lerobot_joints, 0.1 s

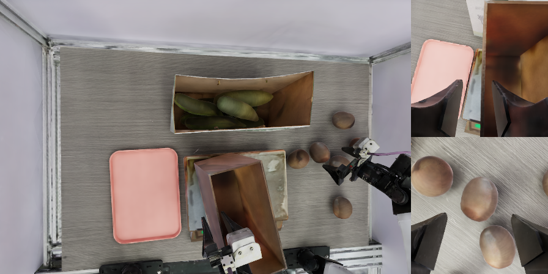R joints -20 98 71 -41 -34 -51, 375 -362 104, 50 43 -75, 63 -77 -2, 87. L joints -60 94 109 -82 -56 -61, 268 94 316, 82 23 -52, 25 -97 -4, 41. Camera 455 204 852, -1 -17 -99, 0 -99 17
{"right_j1.pos": -20.2, "right_j2.pos": 97.8, "right_j3.pos": 71.5, "right_j4.pos": -40.6, "right_j5.pos": -34.3, "right_j6.pos": -51.3, "right_grip.pos": 99, "left_j1.pos": -60.2, "left_j2.pos": 94.0, "left_j3.pos": 109.5, "left_j4.pos": -82.5, "left_j5.pos": -55.7, "left_j6.pos": -60.6, "left_grip.pos": 47}

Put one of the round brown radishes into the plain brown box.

{"right_j1.pos": -18.7, "right_j2.pos": 100.4, "right_j3.pos": 66.9, "right_j4.pos": -32.5, "right_j5.pos": -33.7, "right_j6.pos": -49.8, "right_grip.pos": 100, "left_j1.pos": -63.5, "left_j2.pos": 96.0, "left_j3.pos": 116.3, "left_j4.pos": -90.2, "left_j5.pos": -56.3, "left_j6.pos": -65.1, "left_grip.pos": 52}
